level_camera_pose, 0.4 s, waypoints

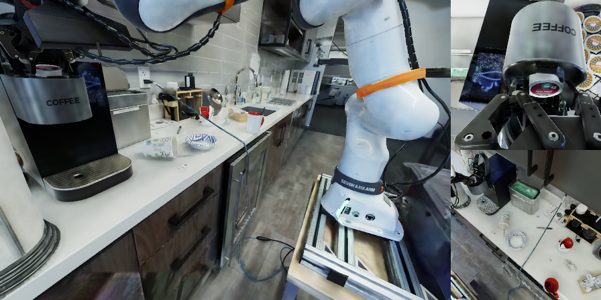R -364 20 409, -59 69 42, -51 8 -86, 49. Camera 334, 3 41 91, 100 -7 0
R409505352441569542449508414049

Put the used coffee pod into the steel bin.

R414492354441570541449508414009
